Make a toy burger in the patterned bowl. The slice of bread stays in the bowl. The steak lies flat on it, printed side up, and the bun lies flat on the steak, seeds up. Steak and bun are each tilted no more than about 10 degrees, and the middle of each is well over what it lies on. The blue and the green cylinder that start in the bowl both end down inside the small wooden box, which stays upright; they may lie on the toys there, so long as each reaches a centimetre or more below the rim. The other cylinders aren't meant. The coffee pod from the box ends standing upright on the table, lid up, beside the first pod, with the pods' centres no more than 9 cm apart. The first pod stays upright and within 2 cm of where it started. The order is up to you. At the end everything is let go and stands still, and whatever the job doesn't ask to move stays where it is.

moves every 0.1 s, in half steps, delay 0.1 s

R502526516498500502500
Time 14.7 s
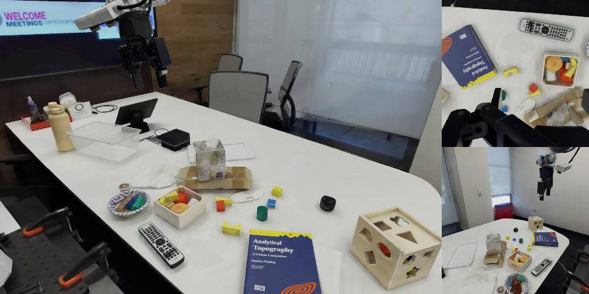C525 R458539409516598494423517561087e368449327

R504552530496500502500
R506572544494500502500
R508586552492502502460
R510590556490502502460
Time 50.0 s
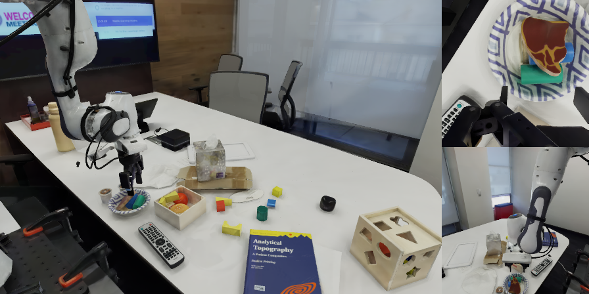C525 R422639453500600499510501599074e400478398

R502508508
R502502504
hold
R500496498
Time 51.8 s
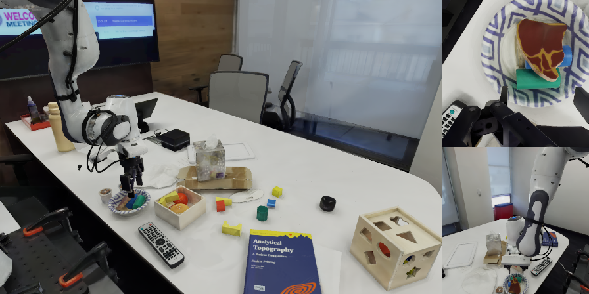C525 R421642454500600500509500600074e401481400

R504546508500488500500
R504546512500490500500
R506542514502490500500
R506540514502490500500
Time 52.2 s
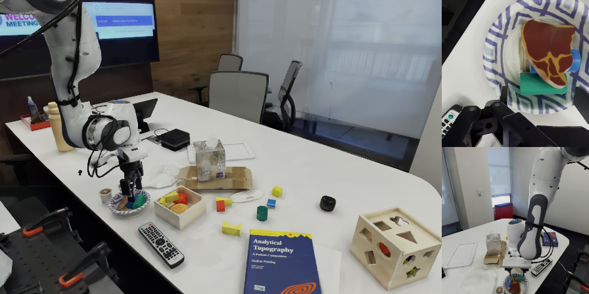C525 R421646453500600499508501600074e401483401

R506538512502490500500
R506538512500492500500
R506532512500492500500
R506528512500492500500
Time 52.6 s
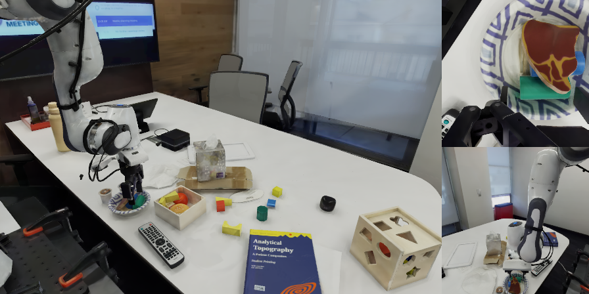C525 R421649453500600500507500600074e402486403

R506522512502492500500
R506518512502492500500
R504518512502492500500
R504516510500492500500
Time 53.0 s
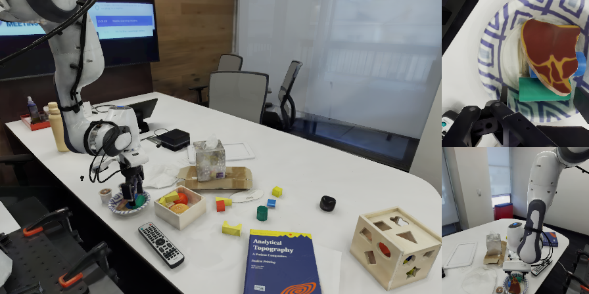C525 R421650454500600500507500600074e402487404

R504516508500494500500
R504512506
R504508504
R504502502
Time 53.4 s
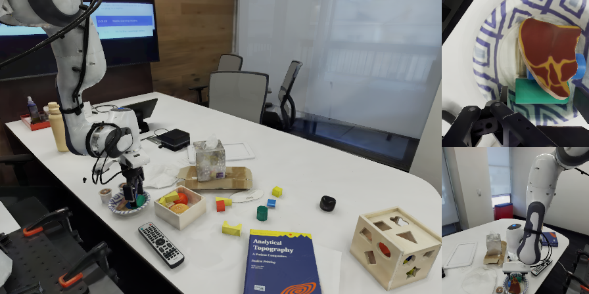C525 R421652455501600500504500600074e403489405

hold
R498496500
R496496500
R496496498
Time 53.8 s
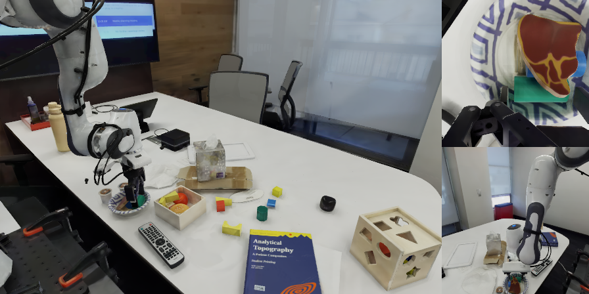C525 R422653455500600500504500600074e403489405

R496496498
R498496498
R500496496
R500496496
R500496496
R500498496500500500494
R500500498500500500494
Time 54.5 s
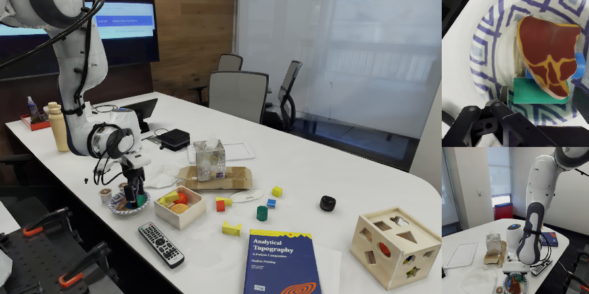C525 R422653455500600500504500600073e403489405

R498500498500500500460
R498500498500500500460
R498500498500500500460
R498500498500500500460
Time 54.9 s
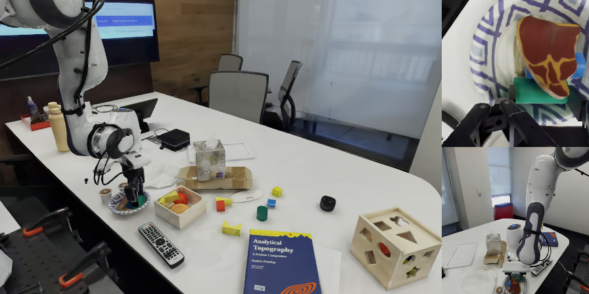C525 R422653455500600500504500600059e403489405

R498500498500500500460
R498500498500500500460
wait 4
R498492492
R496484486
R502468482
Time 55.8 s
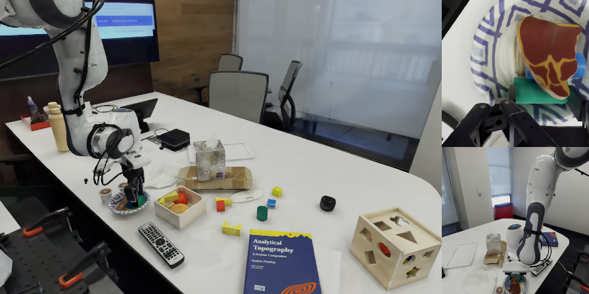C525 R422652455500600500504500600059e403489404

R508452482
R520432484
R530418486
R526388486
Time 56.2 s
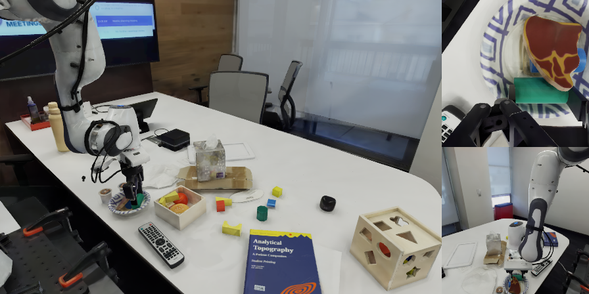C525 R423648453500600501504499600059e403485401

R518362488
R532374488494490498490
R552392488494482492490
R572418486492478488490
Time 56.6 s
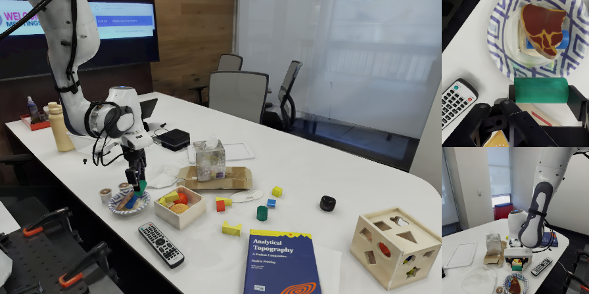C525 R427632453502600501502499600059e402474393

R590450482490476486490
R598472484490474486490
R602484490490474486490
R580492498492480490490
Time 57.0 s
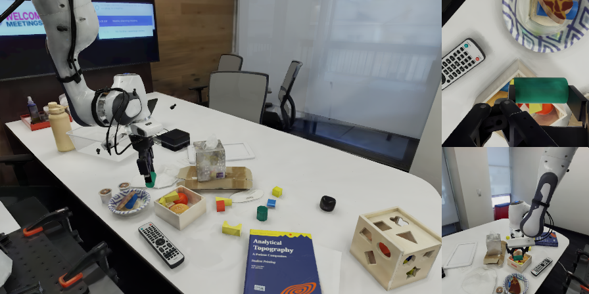C525 R439624451508600499490501599059e402469388

R584498504492480490490
R590506508490480488490
R604512508490476486490
R588516510490482488490
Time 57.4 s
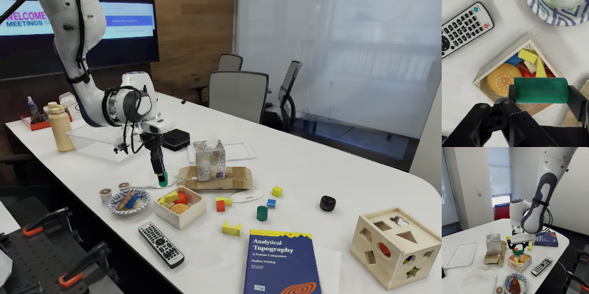C525 R450623449514599499480504598059e404470388

R588528510490480488490
R588538510492478486490
R590542512492478486490
R584540514494480488490
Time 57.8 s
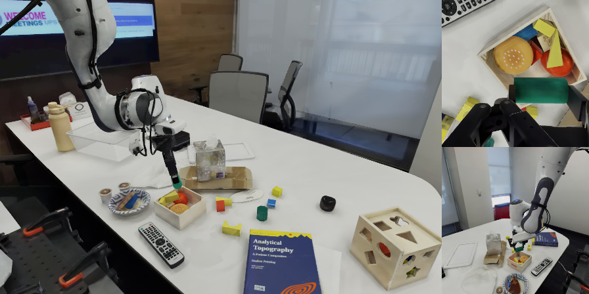C525 R461625448519598496471509595059e407473390

R564546518496484490490
R546546520498488492490
R532546520498492492490
R526542520498494494490
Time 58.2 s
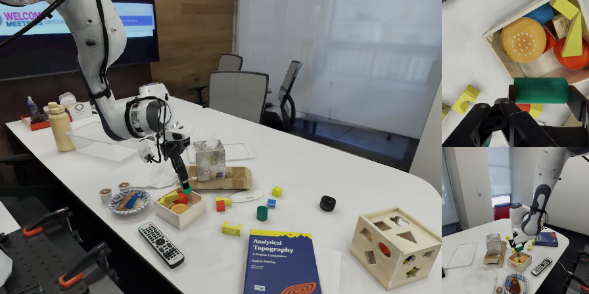C525 R467630448522597496465512593059e410479394

R524534520500494494490
R524528520500494494490
R524526518500496494490
R524526516500496494490
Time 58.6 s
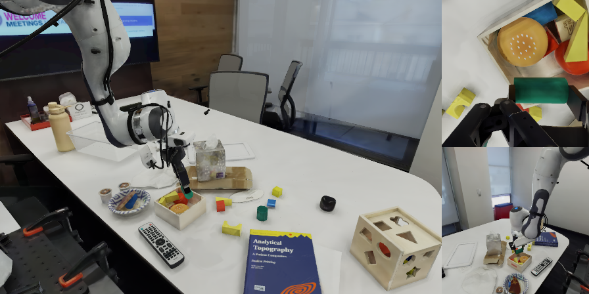C525 R468635448523597496464512592059e411482396

R524526516500496494490
R522520516500496494490
R522514516500496494490
R520508518500496494490
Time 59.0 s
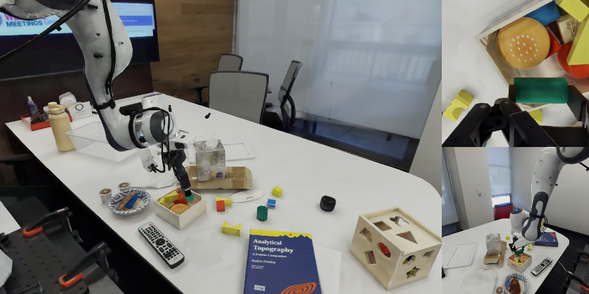C525 R468638448523597496463512592059e411484397

R520506518500498494490
R520504516500498494490
R520506516498498494490
R516506514
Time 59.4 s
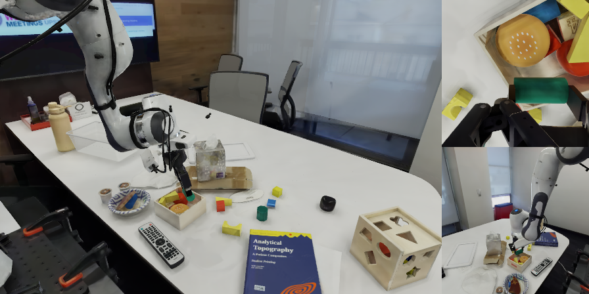C525 R469638449524597496463513592059e411485398

R510506510
R504506504
hold
hold
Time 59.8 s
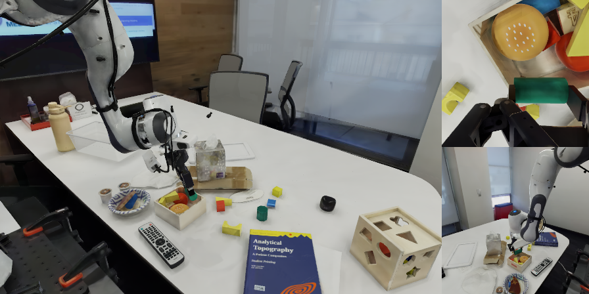C525 R471639451526597496462514591059e411487399

R500496496
R498496496
R498496496
R498496498
R498496498
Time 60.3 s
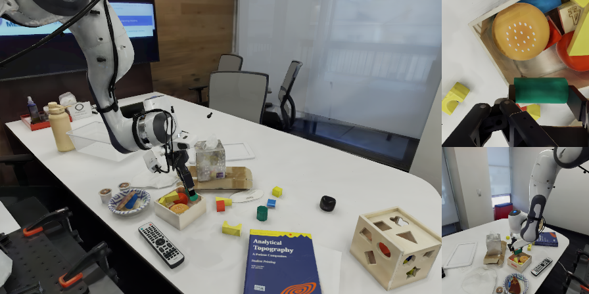C525 R471639450526596496462514592059e411487400

R498496498
R498496498
R498496498
R498496498
R498496498
R498496500
R498510502
R500526504502498500490
R500540504
R500552506
R502558508
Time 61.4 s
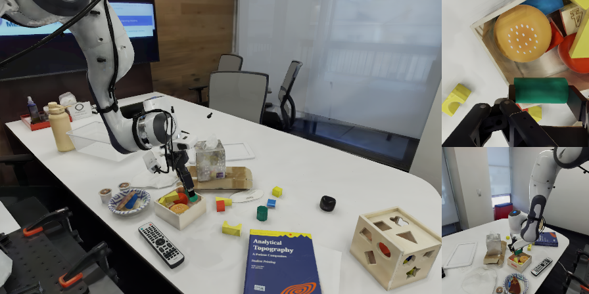C525 R471640450526596495462515591059e411488400

R504558512
R504552514
R504546514
R502536512
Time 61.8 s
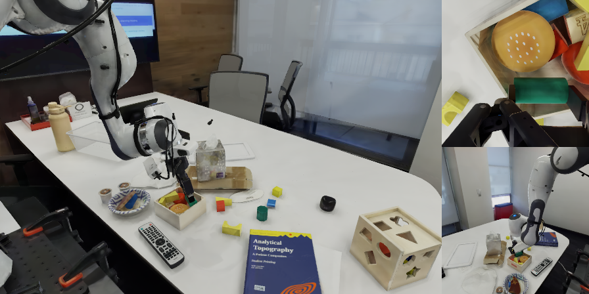C525 R471645449526596494462516591059e412491402

R502528512
R502522512
R502520512
R502518512504498500514
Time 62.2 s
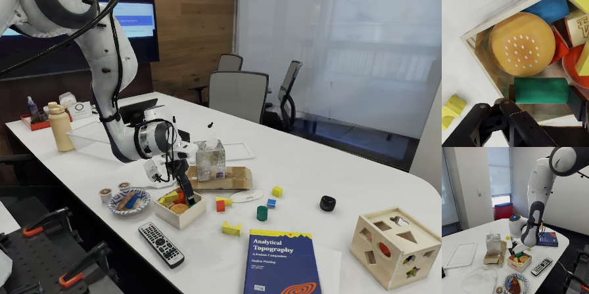C525 R471647449526596494462515591059e412493403

R502518508504498500508
R502514506502498500508
R502508502
R504502500
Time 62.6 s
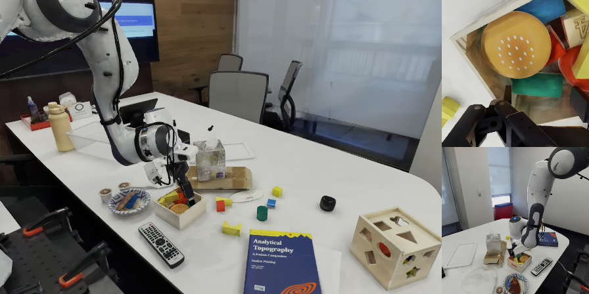C525 R471649450526597496461514591067e412495404

hold
R502496498
R502498496
R500498496
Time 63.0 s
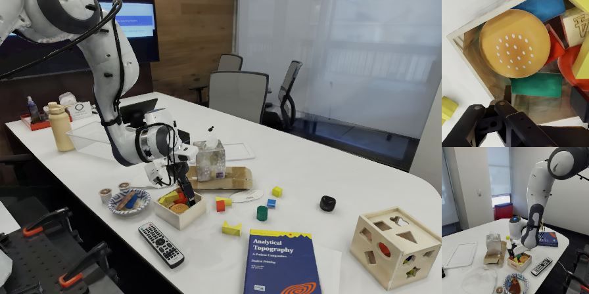C525 R471650451526597496461514591067e413495404

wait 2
R496490494
R492482490
R488466486
R484450482
R482428480
R482410478
R482384480
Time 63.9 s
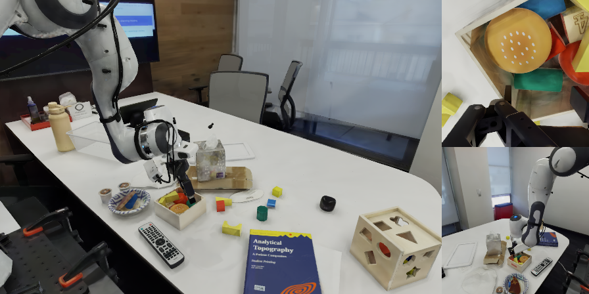C525 R471645450526596497462513591067e412491402

R482362478
R452380482496506510508
R422404486496514518508
R408438490498516522506
